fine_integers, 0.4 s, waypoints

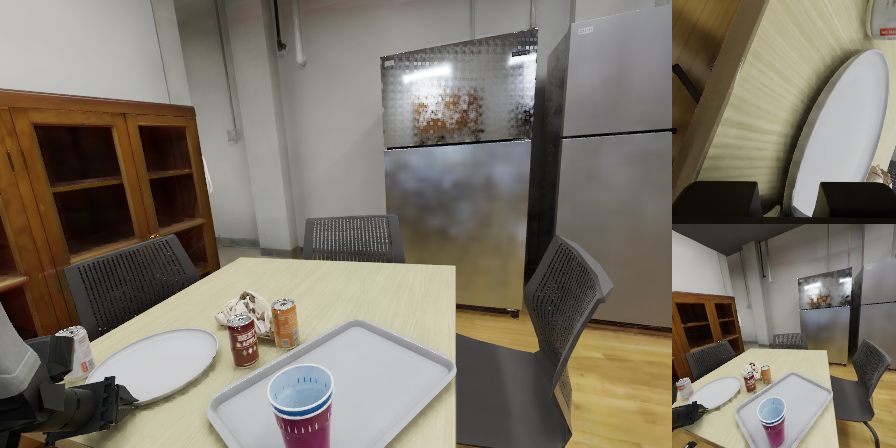R 383 175 14, 67 30 -68, 62 29 73, 8. Camera -31 -349 452, 94 24 -23, 23 -97 -8
38329,17502,1431,13685,21300,9232,787

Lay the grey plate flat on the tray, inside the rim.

38121,17236,1909,13589,21047,9625,0
